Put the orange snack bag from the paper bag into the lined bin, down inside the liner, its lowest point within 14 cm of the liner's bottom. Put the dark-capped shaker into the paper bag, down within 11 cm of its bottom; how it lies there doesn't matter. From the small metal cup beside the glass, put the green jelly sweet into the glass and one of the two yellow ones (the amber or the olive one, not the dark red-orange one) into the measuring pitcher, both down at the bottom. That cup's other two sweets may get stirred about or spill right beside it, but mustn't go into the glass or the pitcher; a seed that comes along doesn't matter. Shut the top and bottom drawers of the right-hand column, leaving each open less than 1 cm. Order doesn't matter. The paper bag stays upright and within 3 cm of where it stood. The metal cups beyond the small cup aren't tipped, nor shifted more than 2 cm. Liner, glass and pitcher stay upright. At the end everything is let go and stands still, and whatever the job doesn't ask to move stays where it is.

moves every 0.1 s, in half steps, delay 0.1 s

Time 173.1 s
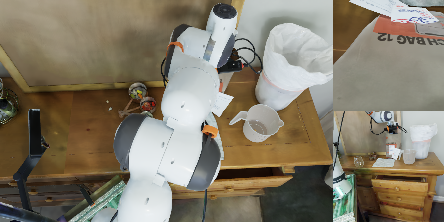C563 R540732411499599510401500489054e497635297

hold
hold
hold
hold
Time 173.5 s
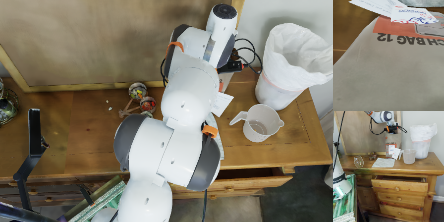C563 R540732411499600510401500489054e497635297

R500454500
R500408500
R499376497
R498386499
R500398500
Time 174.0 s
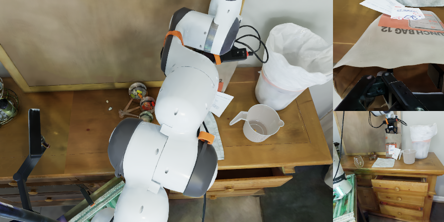C563 R540713411500599510401501489054e495633294

R499394497
R498392480
R499396466
R500444477
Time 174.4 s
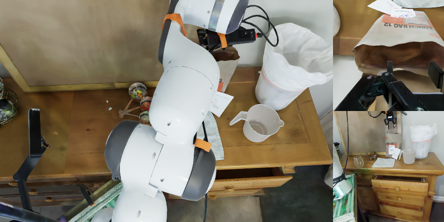C563 R540690408500600510401501490054e494631292

R498486495
R499514508
R502506507
R499494502
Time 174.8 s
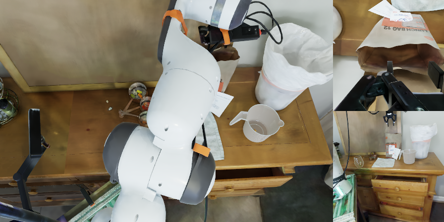C563 R540686406499600510401500489054e493630290

hold
hold
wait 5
R532510475498510506500e506498494
R610536407494536517500e525496477
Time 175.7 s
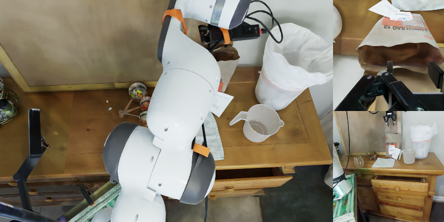C563 R541686406499600510400500491054e494630289

R698562312491568533500e544492452
R734574227495592545500e553488427
R627540328500558530500e525490452
R600534310507562530500e517490445
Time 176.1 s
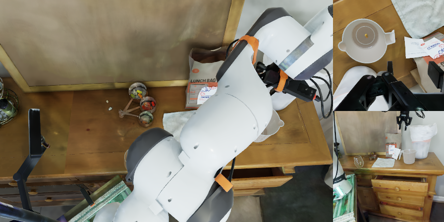C563 R580698365479597511411477539054e503629280

R595536256507594541500e515488431
R592530276513564530500e516490436
R551514315519552524500e506492445
R519512378506562525500e496494463
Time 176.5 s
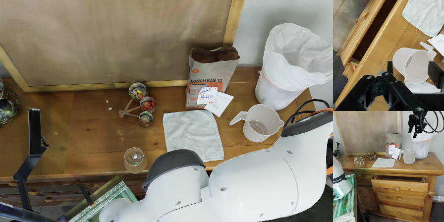C563 R598703320468589532450455574054e506628266

R532516333516552520500e501494454
R508500416513518506500e496496475
R491496531
R499506527
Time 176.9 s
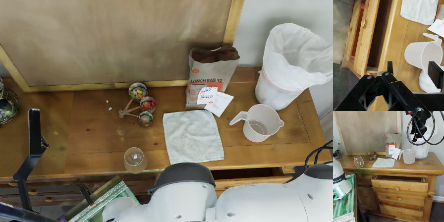C563 R602704300469583546476446581054e506627261

R502504482
R499500489
R495502507
hold
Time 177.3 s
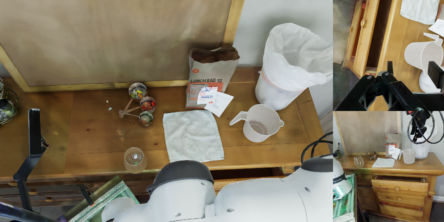C563 R602705301469583545475447581054e506627262

R501502492
hold
hold
hold
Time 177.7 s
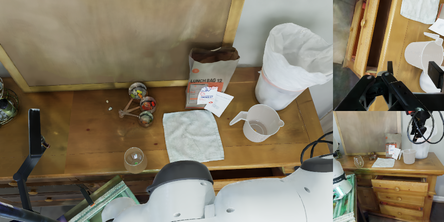C563 R602705300469584545476447581054e507627262

hold
R500514506501502503500e507504505
R500550523504508512500e526512515
R503604546507516523500e553528535
R505654559506522532500e577548554
R499684559503530535500e581562570
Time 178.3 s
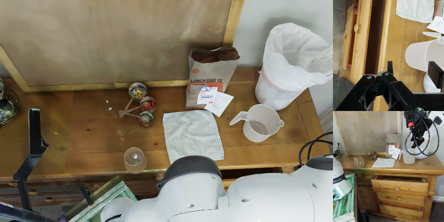C563 R601720306463578550489443581054e513631267

R491698550498536535500e576574581
R485704531493540532500e567586589
R482706511486542527500e557596594
R481694487482542521500e541598590
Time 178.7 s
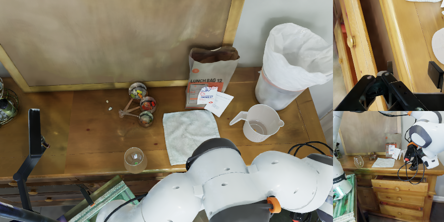C563 R598763314458570558526448581054e528647283

R485664469478538514500e525592581
R491630459478530507500e513582566
R494592462482522502500e504562550
R499550478491514501500e500538530
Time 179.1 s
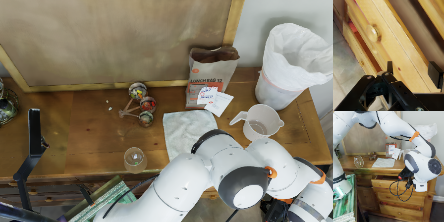C563 R594796307465575557551464578054e534665298

R503516491497506501500e500514513
R504496499
R504496501
hold
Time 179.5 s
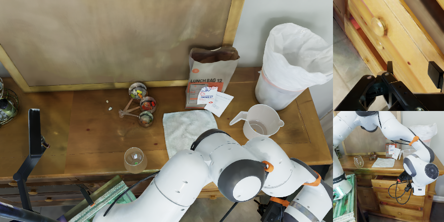C563 R594801305467576556555467577054e534669301

hold
R504522514505514493500
R508544526508528488500
R506562532512534485500
R509558535512534485500
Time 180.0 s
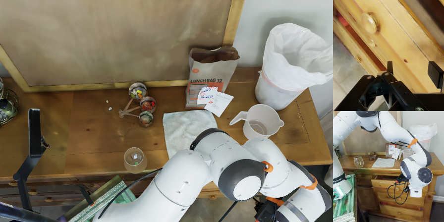C563 R595806309479575563562461568054e534670302

R514548545509530486500
R507538547508522488500
R506524538505512493500
R502512537503506497500
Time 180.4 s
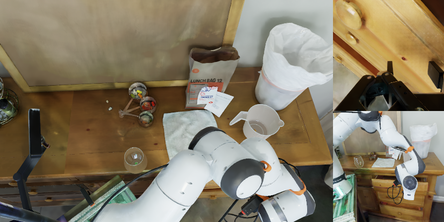C563 R596816317497572570570452553054e534673304

R503506533
R501504539
R503504528
R502502520
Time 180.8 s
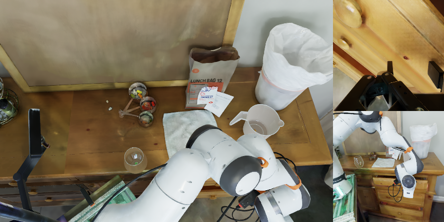C563 R596817323499571570571451551054e533674306

R503502516
R502502520
R503502522
R502502520
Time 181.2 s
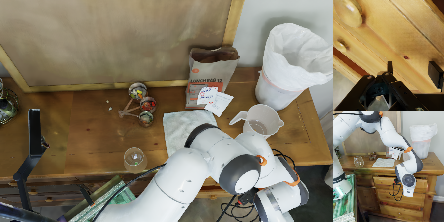C563 R596817326499571570571451551054e532674306

R502502518
R501502515
R502502511
R502502507
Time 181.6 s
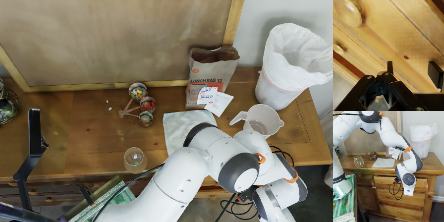C563 R596817329499571570571451551054e532674307

R501502503
hold
hold
hold
hold
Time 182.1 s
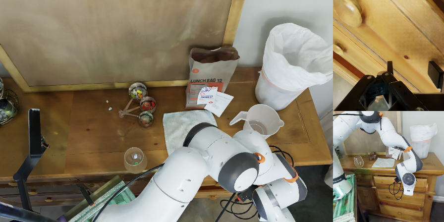C563 R596818329499571570571451551054e532675308

R499516502500504500500e504510501
R492558497500508500500e514538503
R477616488499514502500e529576502
R458668475499522504500e540614495
R438696464499532504500e542634483
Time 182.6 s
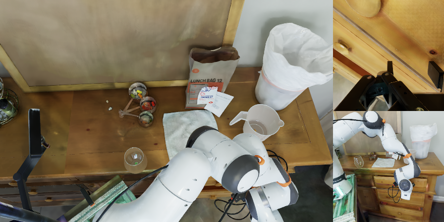C563 R592834328504572569576453545054e535685308

R413708457499538508500e533646471
R384710449496544511500e524652462
R366696447494546513500e510648453
R358666453494546513500e501628449
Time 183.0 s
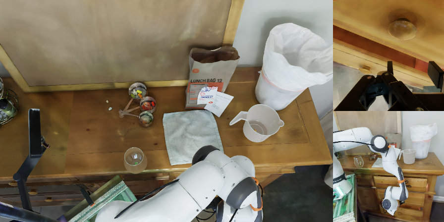C563 R569878318517574565590461521054e540715302

R367632462493540514500e491606452
R393594472492532512500e488578460
R441550486494518506500e493542477
R485514495497506501500e499510491
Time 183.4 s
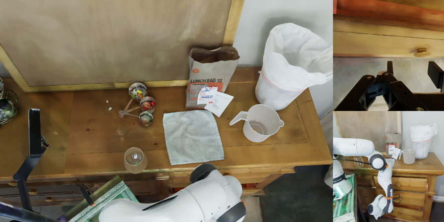C563 R542903311526579555596471497054e538736294

R506498496
R505498498
R501498496
R501498496
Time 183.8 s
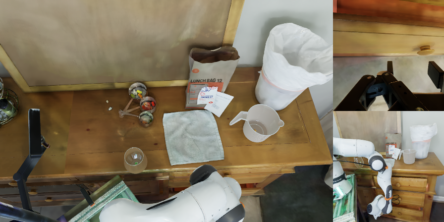C563 R541904311527580554596471495054e538738293

R501498496
hold
hold
hold
hold
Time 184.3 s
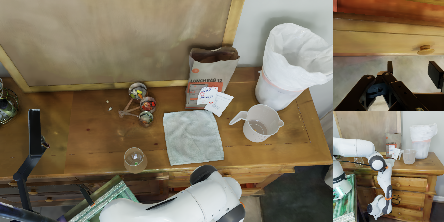C563 R542904310527580554596471496054e538737293

R499500521
R498500542
R497502556
R496502554e500502500
R498502542e506504489
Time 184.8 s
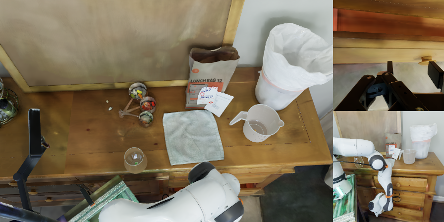C563 R541904319526580555596472496054e537737295

R504502531
R504504525
R495504532
R494504530
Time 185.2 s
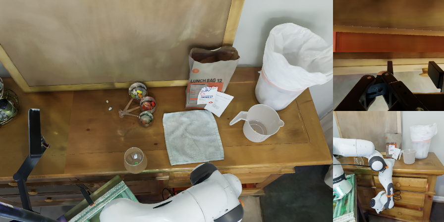C563 R541904325526580554596471496054e538737294

R495504526
R497504520
R498506512
R498506512
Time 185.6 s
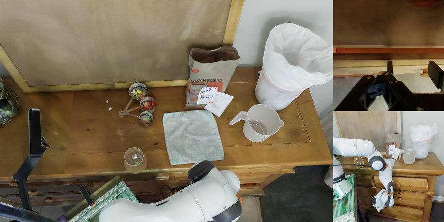C563 R541904330526580554596471496054e536737297

R497506516e489504513
R498506518e490506509
R497506516e492506506
R497506508e498506499
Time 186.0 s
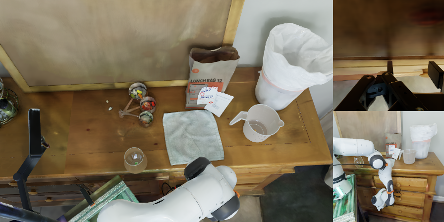C563 R541903332526580554596471496054e534737300

R499506502e500506494
R498506499
R498506499
R498506499
R498506499e503506492
R497504501e503506492
R499504502e503504492
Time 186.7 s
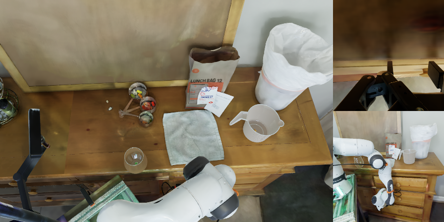C563 R541904333526580554596471496054e534737300

hold
R501498503
hold
hold
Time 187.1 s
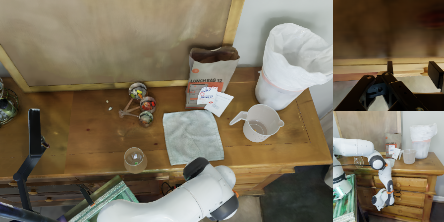C563 R541905333527580554596471496054e534738300

hold
hold
hold
R502494475
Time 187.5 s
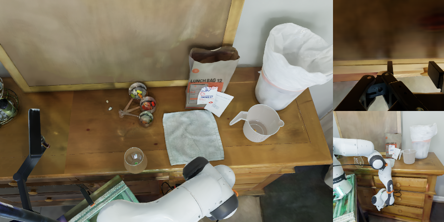C563 R541904333527580554596471496054e534737300

R503492448
R503488429500500500532
R504486434500500500532e537486454
R502484446500500500530e537486454
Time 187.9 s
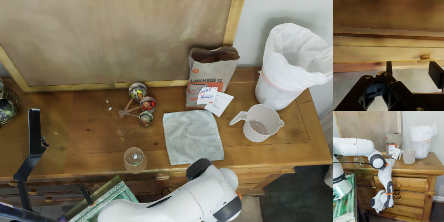C563 R541903323527580554596471496061e536736297

R503484454500500500521
R499488461500498500512
R496494480
R499496485
